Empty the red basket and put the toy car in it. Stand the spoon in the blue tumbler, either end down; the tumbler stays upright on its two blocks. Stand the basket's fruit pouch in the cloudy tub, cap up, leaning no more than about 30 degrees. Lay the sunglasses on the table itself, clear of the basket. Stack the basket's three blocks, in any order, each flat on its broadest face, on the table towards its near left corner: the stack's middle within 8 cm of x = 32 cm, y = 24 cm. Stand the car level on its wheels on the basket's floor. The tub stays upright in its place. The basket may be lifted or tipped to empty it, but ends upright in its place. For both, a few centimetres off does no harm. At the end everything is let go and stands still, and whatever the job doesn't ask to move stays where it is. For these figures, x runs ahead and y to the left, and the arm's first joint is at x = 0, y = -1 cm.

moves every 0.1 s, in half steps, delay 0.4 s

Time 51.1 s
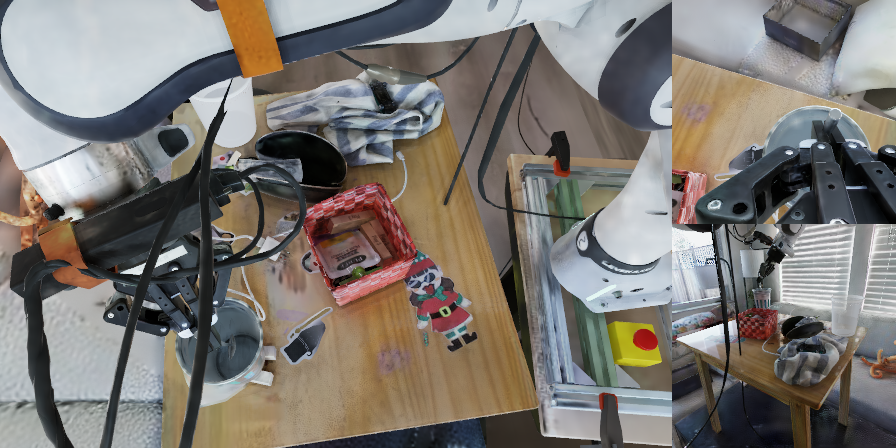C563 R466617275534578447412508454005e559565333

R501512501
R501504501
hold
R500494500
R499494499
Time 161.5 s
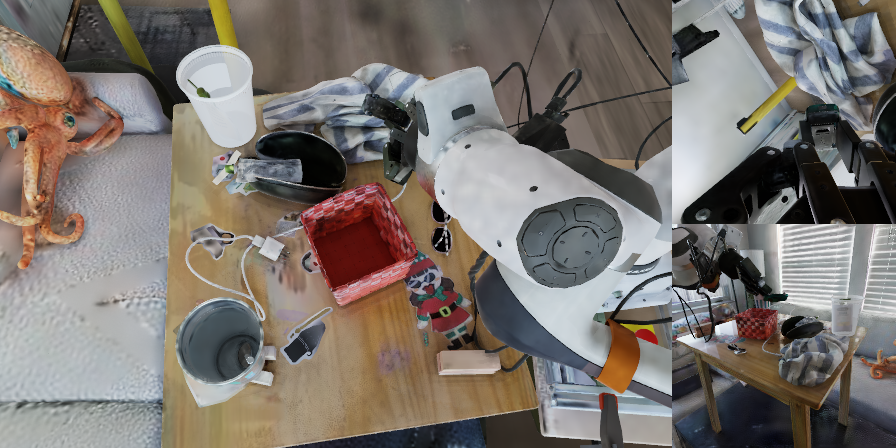C563 R519617350479555581457569442024e644597257

R479500362532472423490
R478500361530472421490e471444511
R478500361530472421490e462440511
R479504359527474421490
R478506361526476420490
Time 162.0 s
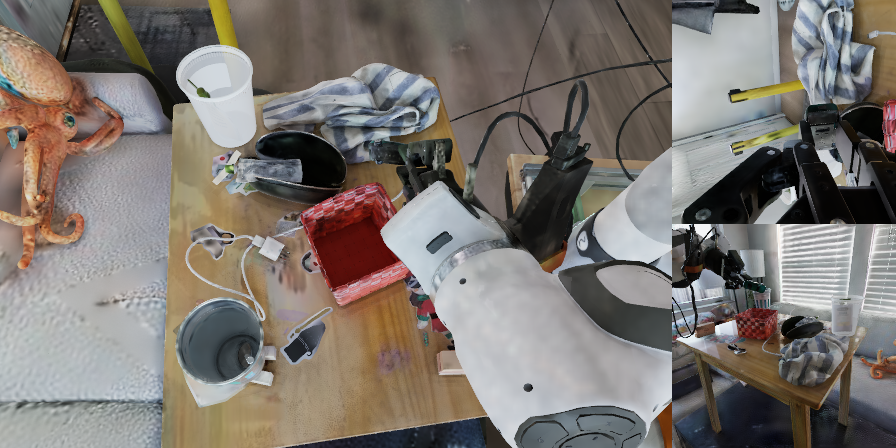C563 R519611328484544589504590456024e648596259

R478508363525478419490
R475510366524482416490
R475514369524484416490
R476516371523486414490
R478518372522488416490
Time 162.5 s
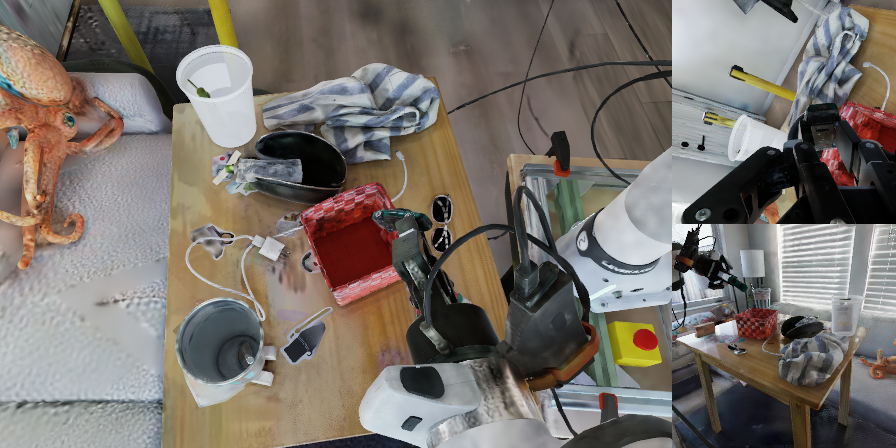C563 R518610303487531594553583480024e645590260

R481520372522490416490
R481546380522492419490
R483570390522492422490
R484606427517494439490
R486632459513496454490
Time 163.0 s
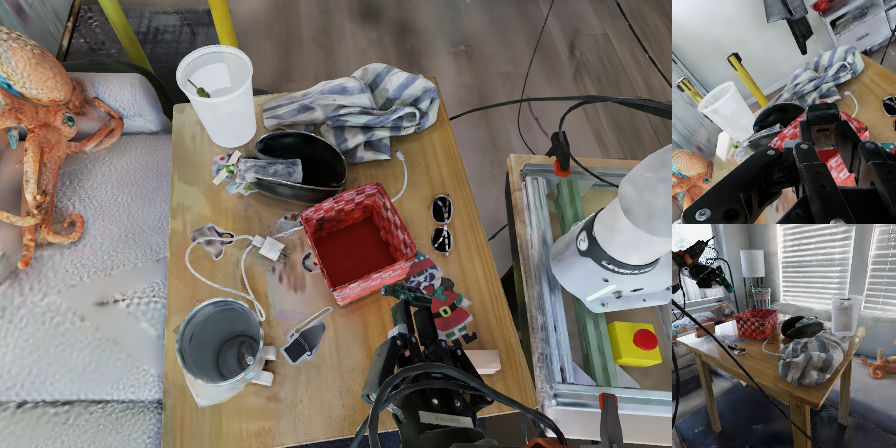C563 R517611282491520598589546499024e633587258

R487636488510498469490
R490636502509500479490
R492618506504500487490
R492604506501498493490
R490586505
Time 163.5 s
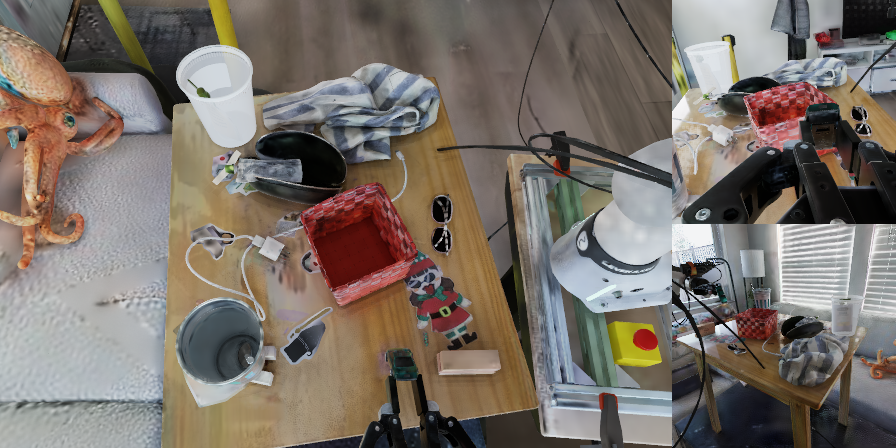C563 R515625268493513599600508506024e621592255

R492578506
R493574507
R493574507
R493562504
R493552502
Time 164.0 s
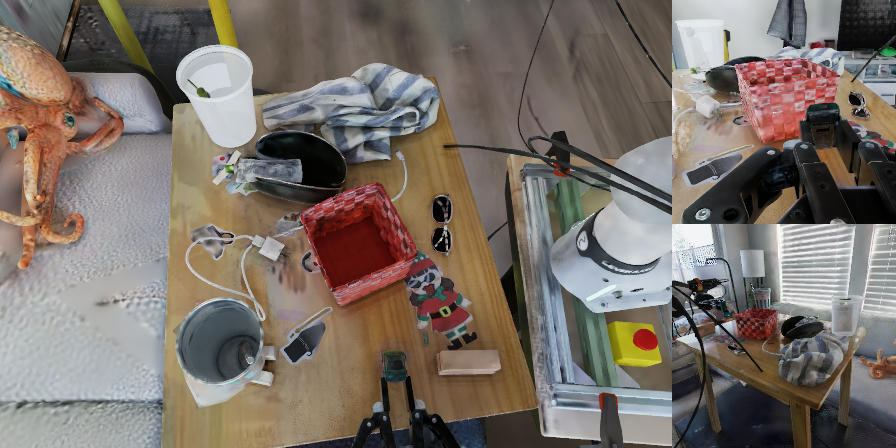C563 R515639270495508600600500505024e619598253

R494544500
R494540497
R496534499
R496522499
R497510500
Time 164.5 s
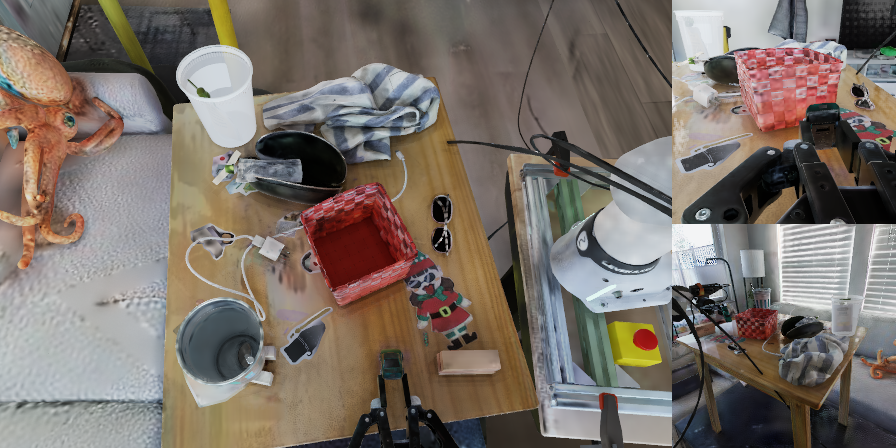C563 R515645272494508599600499506024e619600252

hold
hold
R500498497
R500498497
R500498497
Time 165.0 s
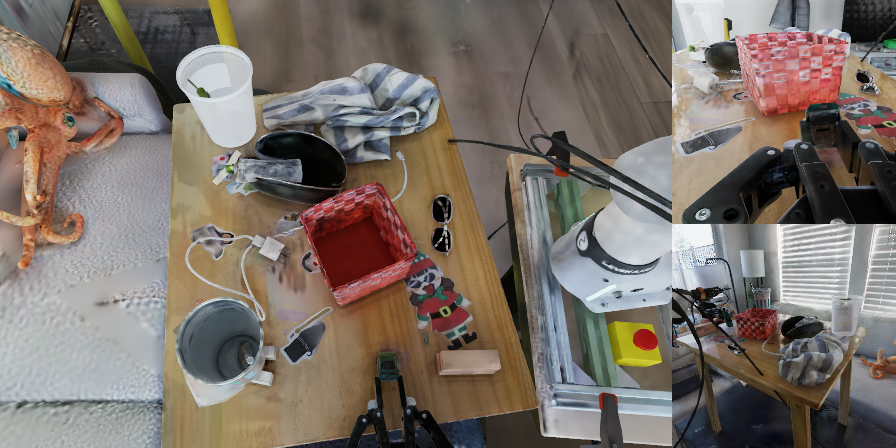C563 R514650272494510599600500506024e618602252

R500498497
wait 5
R501498501500502500525
R501498501500502500525
R503498500500502500525
R503498500500502500518
R504498498500500500510
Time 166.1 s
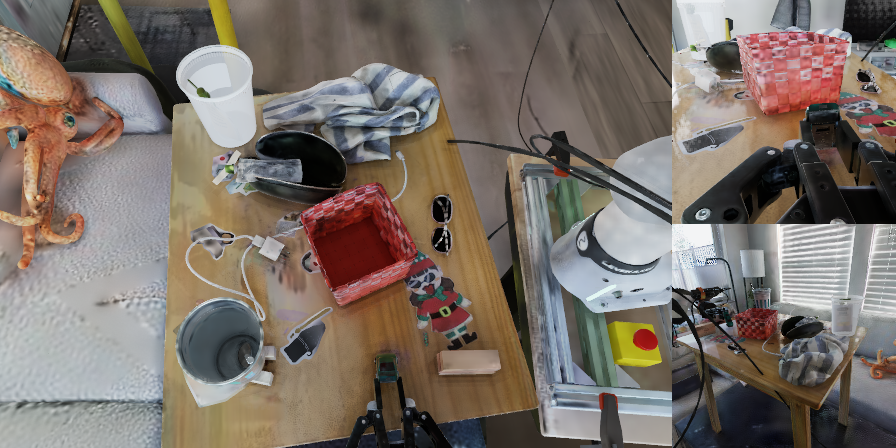C563 R514650271493510599600500507024e618602252

R504498498
R506498500
R504498501
R504498501
R504498501
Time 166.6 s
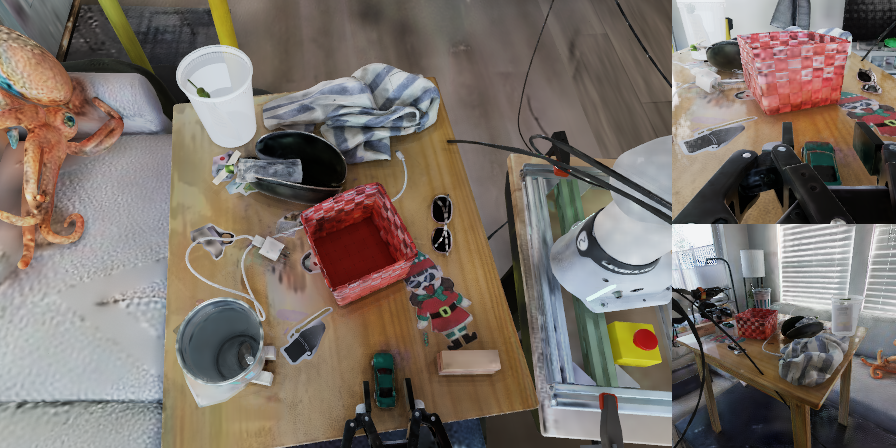C563 R513650271493510599600500507049e618602252

R503498500
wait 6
R501486501480500498500
R501472499460500496500
R501460496439500495500
R498456493423498491500
R500468494416496490500
R503482497412496488500
R506500500412496488500
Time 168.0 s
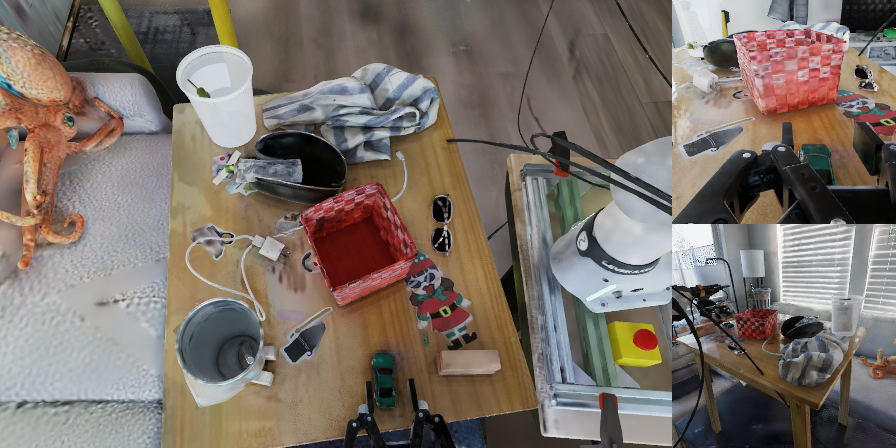C563 R514647271494517598600502505050e619598253

R507512498413494490500
R508518497413494490500
R508518494415492491500
R511518491415492491500
R511518488415492491500
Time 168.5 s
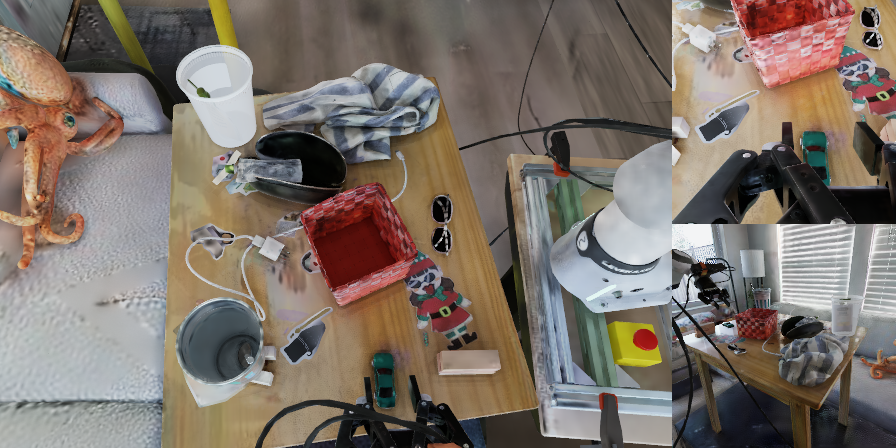C563 R513639270496561579600502503050e622573265

R511518486421492491500
R508518486428492492500
R504518484450492494500
R500514486473492499500
R495510485489492503500
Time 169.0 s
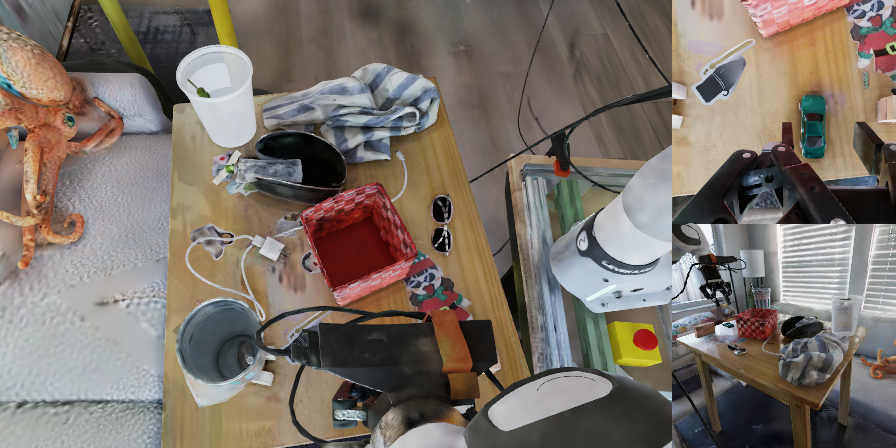C563 R513638271497592539600502503050e625553286

R492504485496492507500
R491498489497494509500
R487496493500494508500
R489496500502496507500
R492496506502498504500
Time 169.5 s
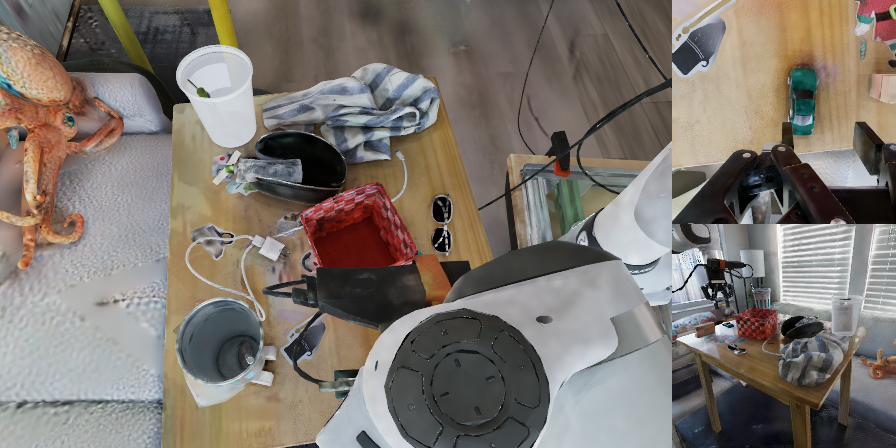C563 R515640270503599514600496503050e623545301

R495498506
R497498506
hold
hold
hold
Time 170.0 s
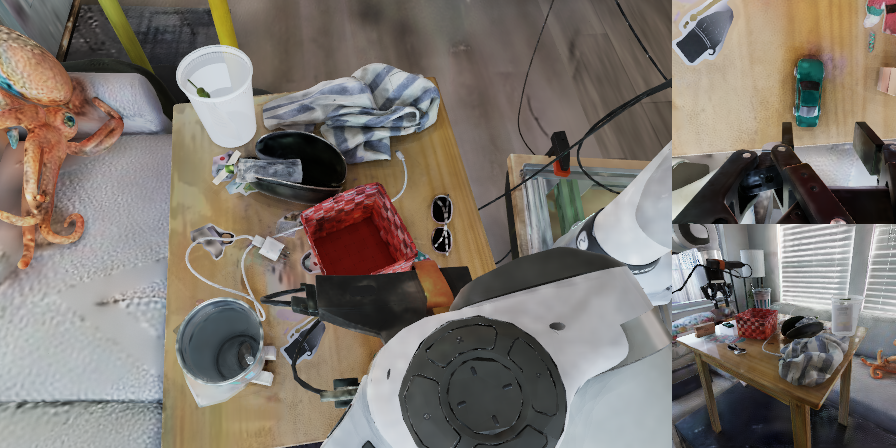C563 R514640268500599513600499506050e623545301

hold
hold
hold
R500520506497502500494
R500540508494502500494
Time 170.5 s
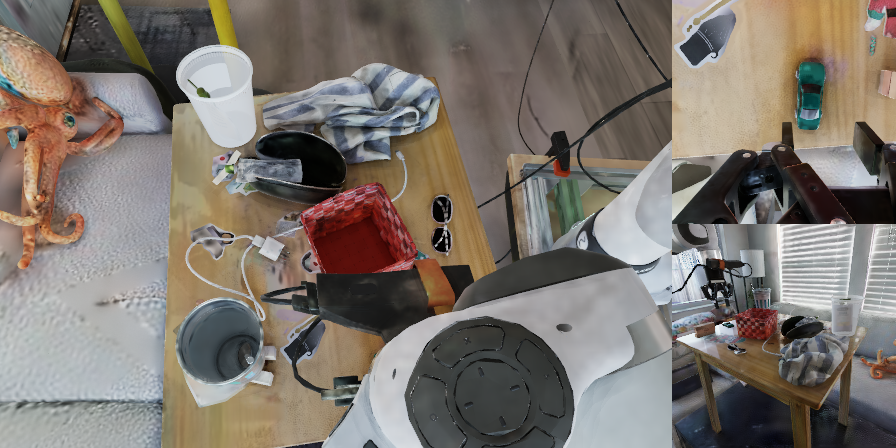C563 R514640269499599514600500506050e624545300

R502568516492504500493
R501588520490506499500
R502586516493504499500
R503576506494502497500
R504562493494500497500
R502550486
R502534483e465490525
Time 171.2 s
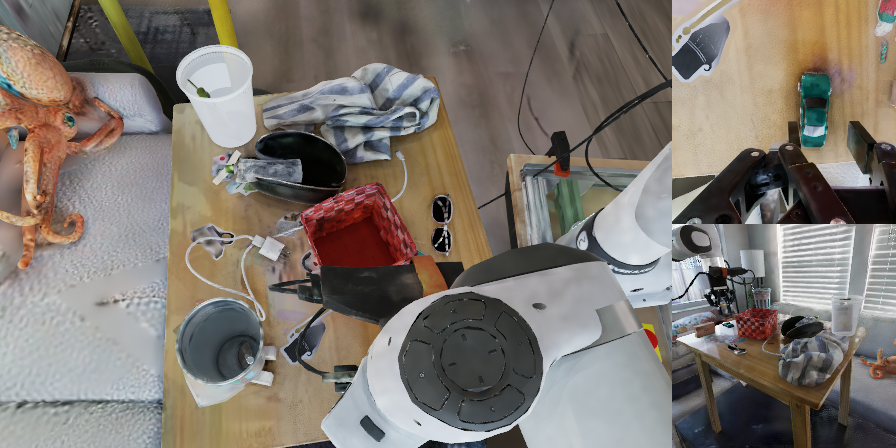C563 R514648272499599511600501503041e624545300

R501520482e471490525
R501510482
R500506483
R501504484
R500504486
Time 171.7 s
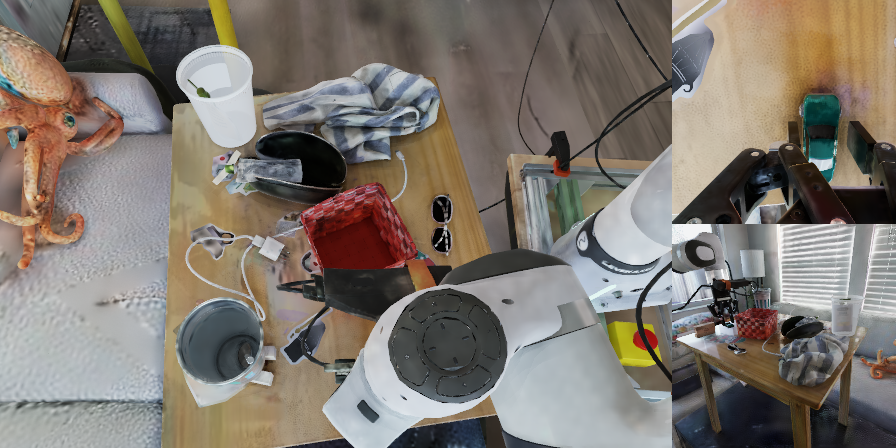C563 R514658274499600510600501502041e620545301

R501502487501500499460
R498500490500500500460
R498498493499500499461
R497496497499500499470
R497496500500500500475
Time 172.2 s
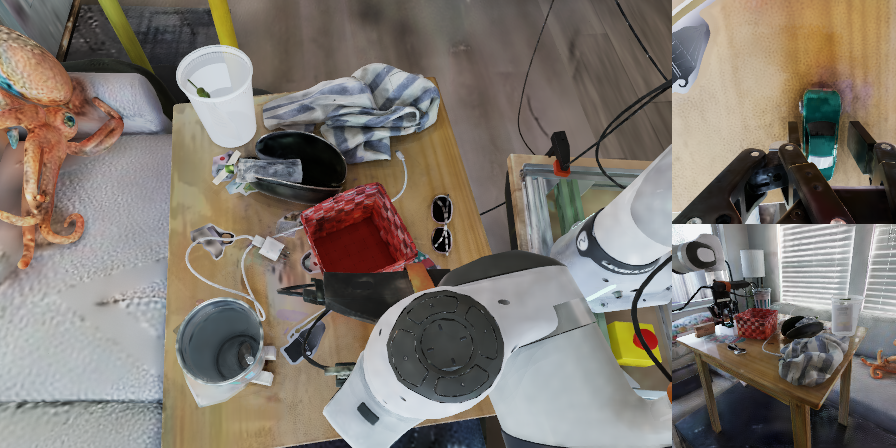C563 R514659273499600509600500503040e619544302

R499498501500500500475
R501498501500500500475
hold
hold
hold
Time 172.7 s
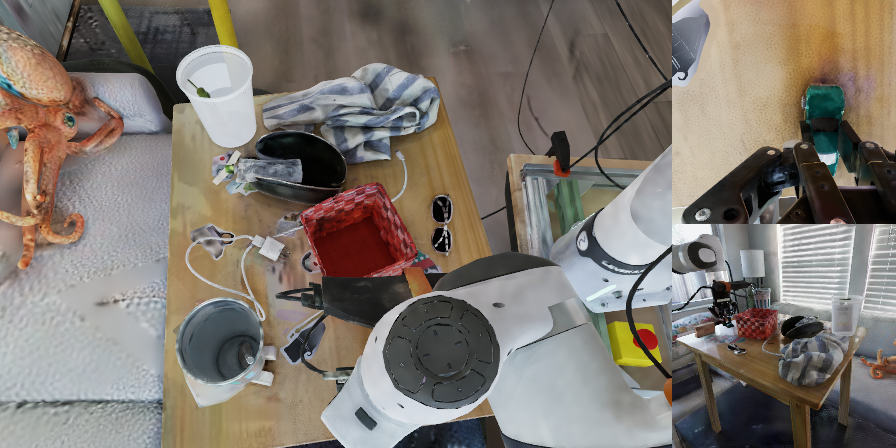C563 R514659272500600508600500503024e617544304

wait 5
R503474500
R501450499
R503408494
R502376489
R501354487
R502344489500500500490
R499366527500508500490
R492392564499516499490e526502502
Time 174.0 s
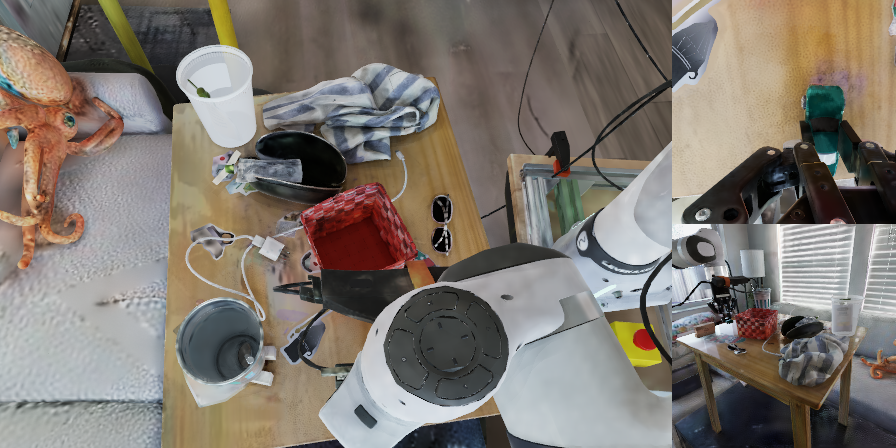C563 R514652272500600508600500502024e620544304

R489438591497520497490e512498508
R486474602496522496490
R487498604497520494490
R494510574498514496490
R495516575500514494490
